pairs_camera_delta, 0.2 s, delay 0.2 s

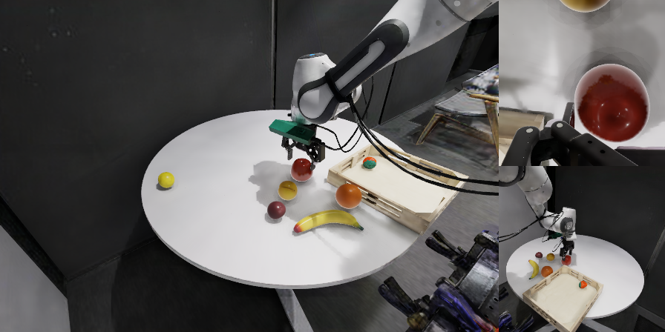R 174 -5 840, 4 81 58, -72 -38 58, 88. Camera 533, -4 -82 -57

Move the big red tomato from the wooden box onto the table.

position x=+4 y=-53 z=-47 rotation rx=-0.9 ry=-0.4 rz=-0.3 grip=-1
